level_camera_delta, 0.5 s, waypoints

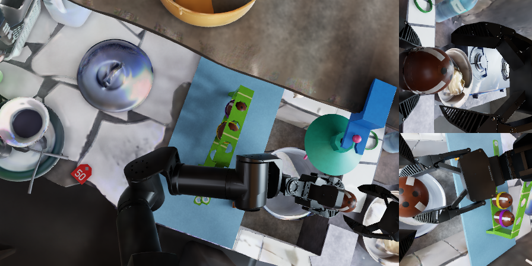R 519 946 -54, -55 76 35, 53 0 85, 81. L 509 997 -49, 86 47 -20, -27 9 -96, 60. Camera 1380, 12 98 13, 99 -12 0

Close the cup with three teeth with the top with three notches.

R508476496501500500501 L500500501500500500459
